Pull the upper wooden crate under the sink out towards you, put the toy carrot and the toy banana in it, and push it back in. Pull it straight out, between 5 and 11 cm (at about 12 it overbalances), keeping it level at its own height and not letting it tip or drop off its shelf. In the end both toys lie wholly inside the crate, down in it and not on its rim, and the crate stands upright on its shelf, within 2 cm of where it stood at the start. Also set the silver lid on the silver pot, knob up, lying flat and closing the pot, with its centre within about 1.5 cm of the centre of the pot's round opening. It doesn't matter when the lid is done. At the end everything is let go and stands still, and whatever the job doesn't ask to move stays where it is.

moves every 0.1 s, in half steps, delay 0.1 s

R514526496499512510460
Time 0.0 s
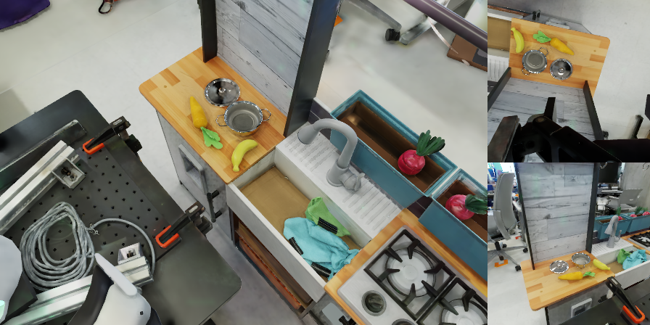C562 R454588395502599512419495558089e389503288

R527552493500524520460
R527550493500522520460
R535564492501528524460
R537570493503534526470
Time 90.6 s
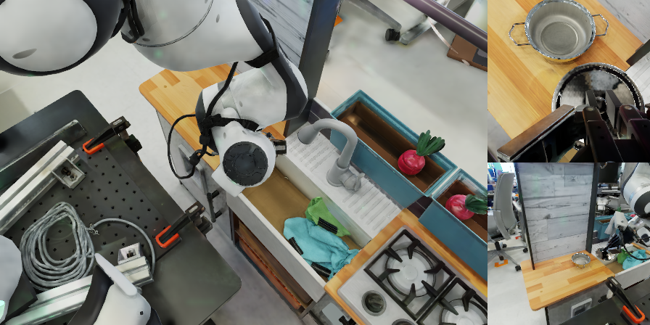C562 R508702374509582557600491497017e454548324

R474478537500520512490
R478480535500520512490
R482480532501518512490
R487480528501516510490
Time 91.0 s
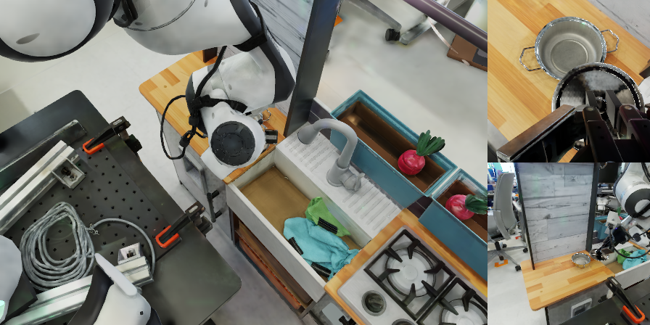C562 R505702380509582556599495490017e453548327

R491480521501516508490
R494482519501514508490
R494482517501512508490
R494484517501512506490
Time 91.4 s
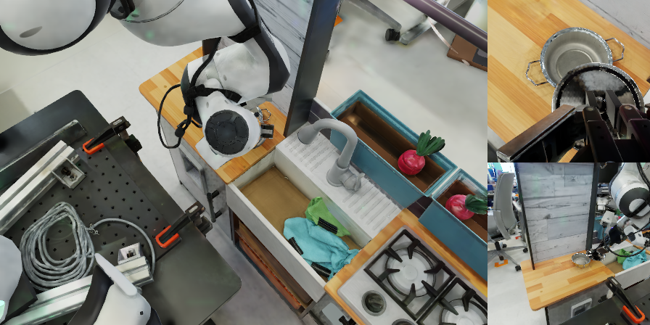C562 R503701383510583555599498486017e452548328

R492484517501512506490
R494486515501510506490
R495486509501508506490
R500486504500508504490
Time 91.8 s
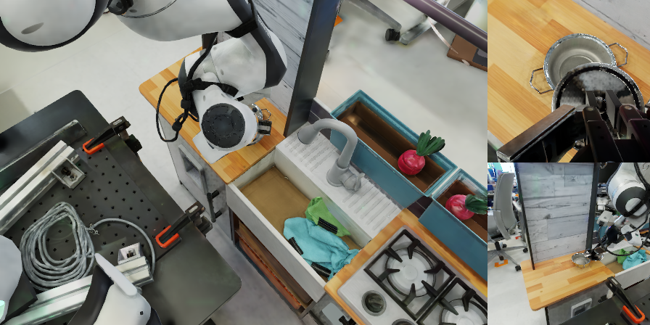C562 R502701385510583555599499483017e451548329

R502486502500506504490
R502486500502506504490
R500488500502506504490
R500488500
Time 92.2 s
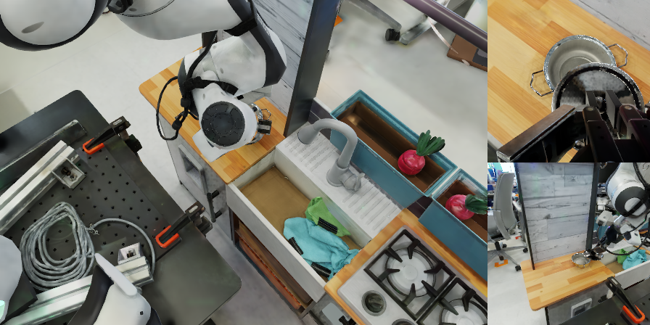C562 R502701385510583555598500482017e451547329

R498488500
R498490498
R496494497
R494498497
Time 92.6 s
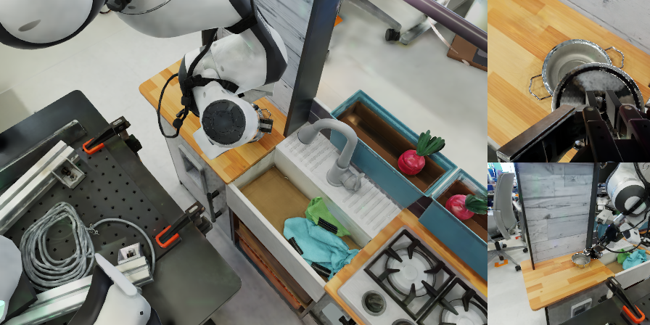C562 R503699386511583555598500480017e451547329

R491500495
R494500497
hold
hold
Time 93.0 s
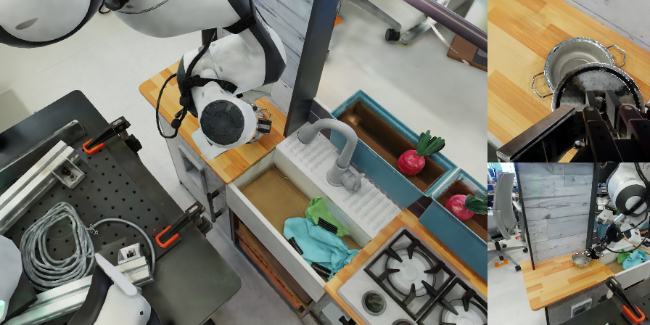C562 R502700385510583555598501480017e450546329

hold
hold
hold
hold
hold
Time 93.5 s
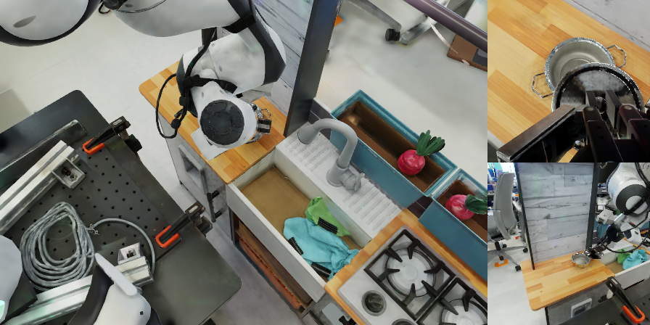C562 R502699385510583555598501480017e450546329

hold
hold
R499508526
R497516553
R498518551
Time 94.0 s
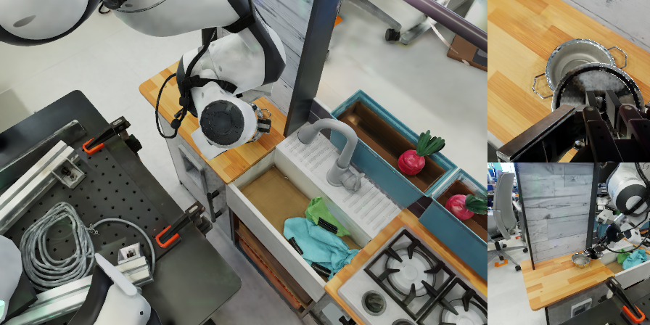C562 R501699387510582556598501481017e450546330

R501526560
R507534558
R513540553
R513540541494506499490
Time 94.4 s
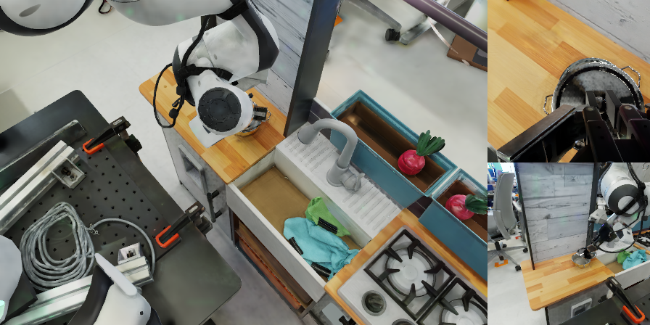C562 R500699395509581558599502483017e448548333

R514544529494506499490
R515546522494506499490
R516546516494506499490
R516544514494506499490
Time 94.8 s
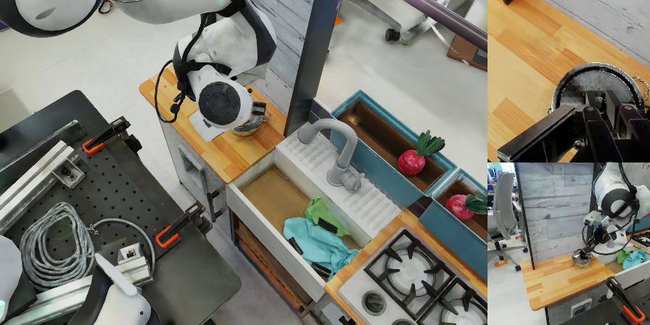C562 R499702399509582557598501483017e448551335

R515544510496506499490
R513544508496504499490
R513544506496504499490
R513542504496504499490
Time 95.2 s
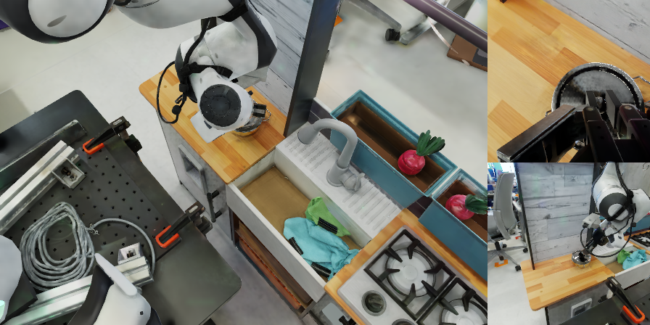C562 R500705399509582557598502482017e449554336

R513536504496504499490
R513530504496502497490
R515526504496502497490
R515524504496502497490
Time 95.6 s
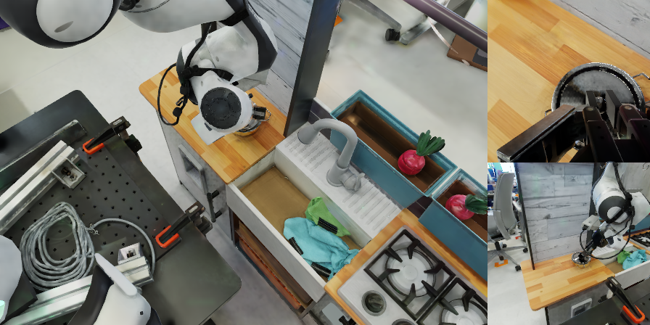C562 R500707400509582557598502481017e450555337

R513524504496502497490
R513524504496502497490
R508522503
R504516503
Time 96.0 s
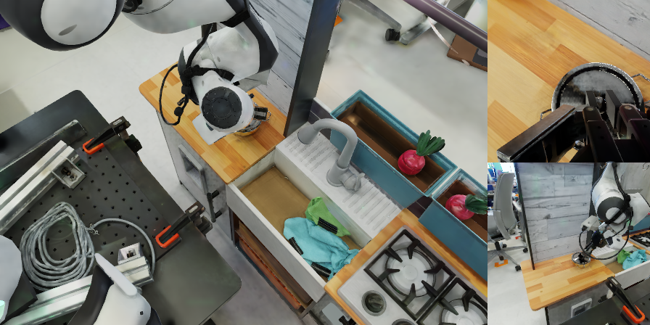C562 R501708400510582556598501481017e450557337

R504508501
hold
hold
hold
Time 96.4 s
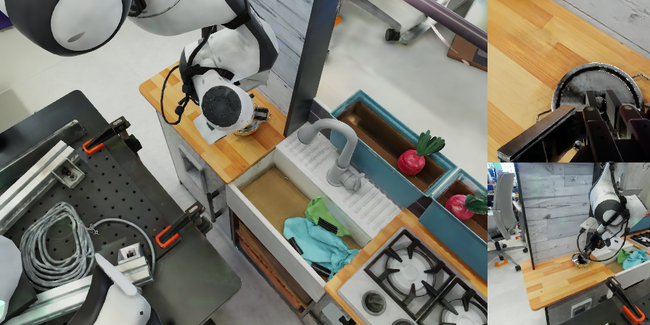C562 R502710400511583555598500480017e450559338

hold
hold
hold
hold
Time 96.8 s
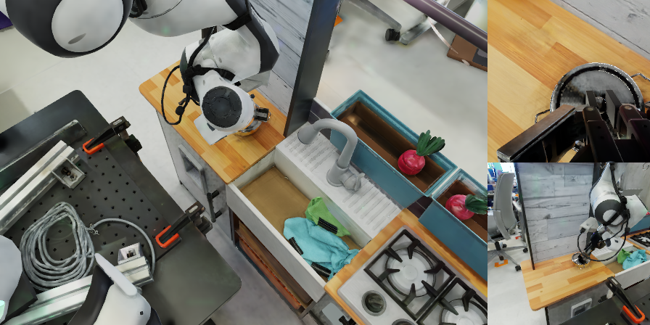C562 R502710400511583555598500480017e451559337

R496498500
R494498501
R496498500
hold
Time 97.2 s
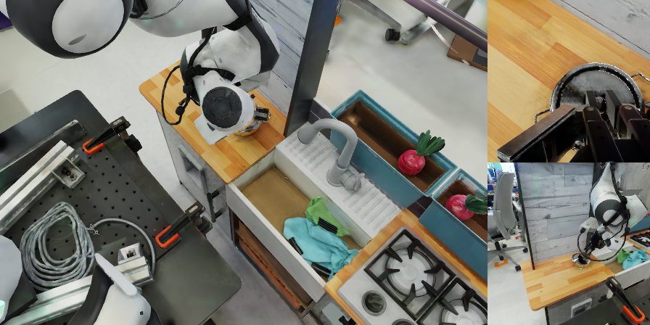C562 R502710400511583555598500480017e451559337

hold
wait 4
R498498498500500500519
R498498498500500500519
R498498498500500500519
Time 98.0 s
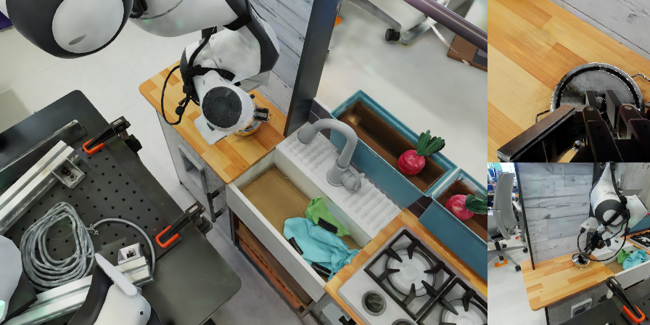C562 R502710400511583555598500480026e451559337

R498498498500500500510
hold
hold
hold
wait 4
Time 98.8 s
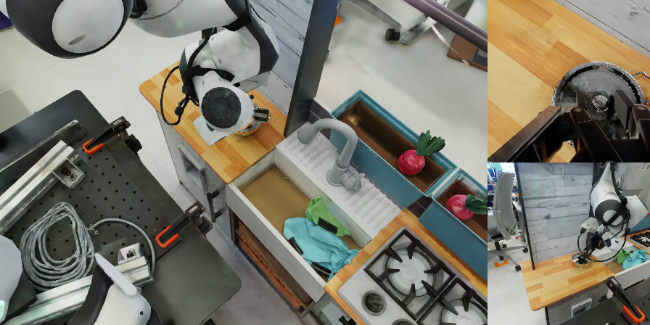C562 R501710400511583555598500480036e451558337

R499476492
R496454484
R494420470
R495392458
R492368449
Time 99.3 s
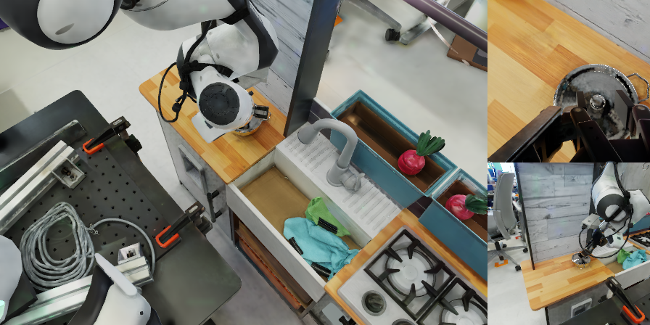C562 R501702398512582555598499480036e449551334

R485354443
R483390458
R480432472
R480472486499498506500
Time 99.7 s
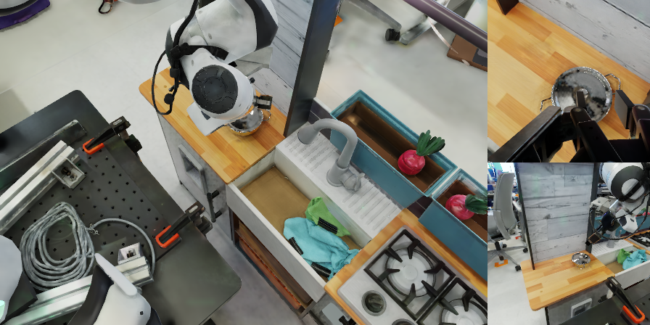C562 R502684391513582556598498480036e445538328

R483496496499498506500
R490504501499498506500
R497504504
R502502504
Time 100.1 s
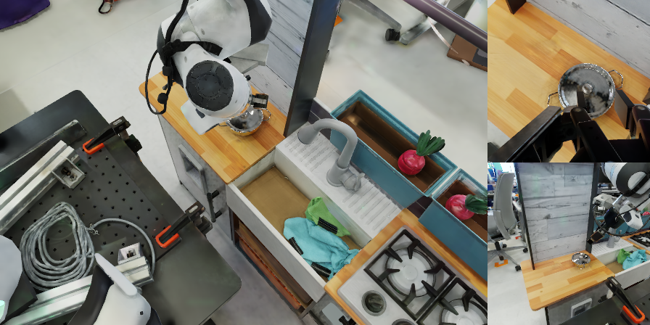C562 R499683390511583555598500481036e443535326

R504502503
R504502503
R504502503
R502502504
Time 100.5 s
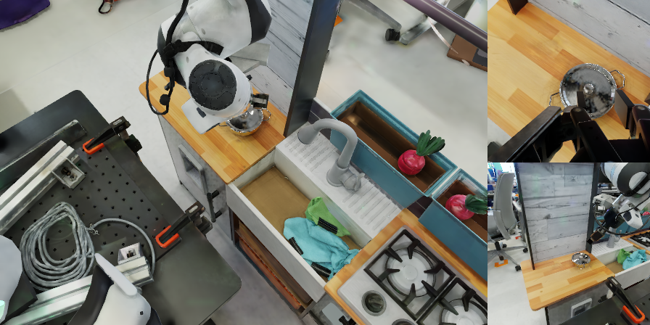C562 R499683390510583555598501481036e443535326

R502502504
R504502503
R504502501
R504502501
R504502501
R504502501
R502504502
R502504500
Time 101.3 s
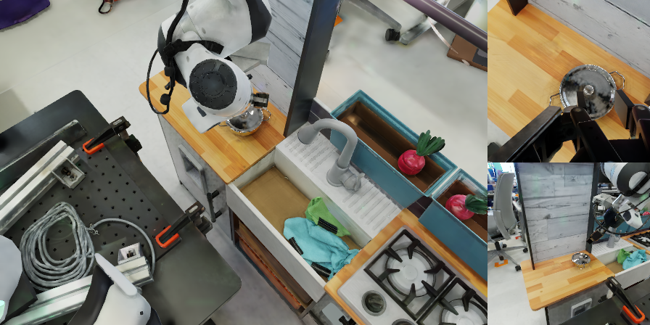C562 R500683391510583555598501481036e443535326

R502504500
hold
hold
hold
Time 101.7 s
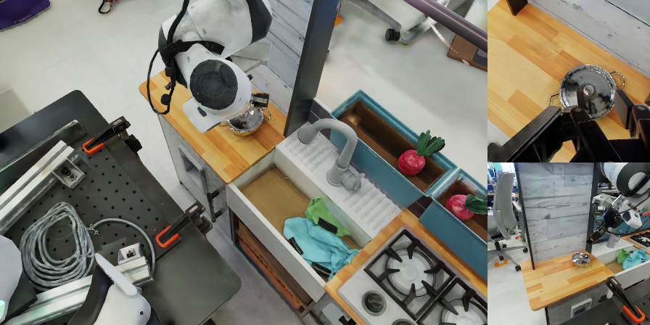C562 R500683391510583555598501481036e444535326

hold
hold
hold
hold
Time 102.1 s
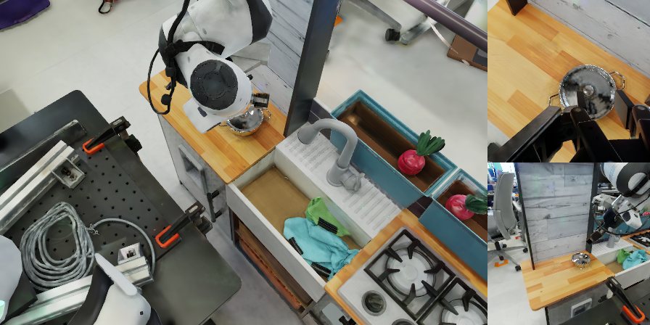C562 R500684391510583555598501481036e444535326

hold
hold
hold
hold
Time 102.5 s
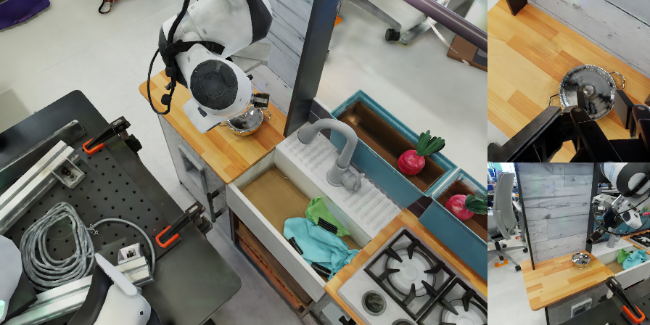C562 R500684391510583555598501481036e444535326

hold
hold
hold
hold
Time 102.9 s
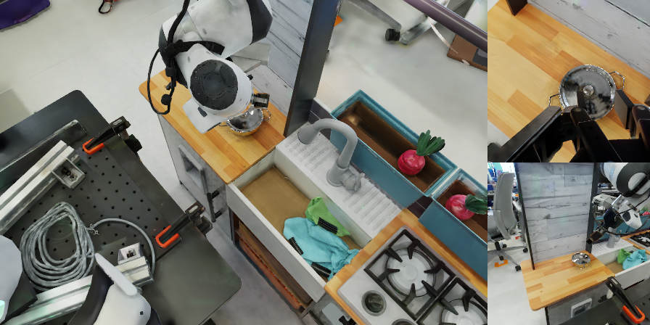C562 R500684391510583555598501481036e444535326

done
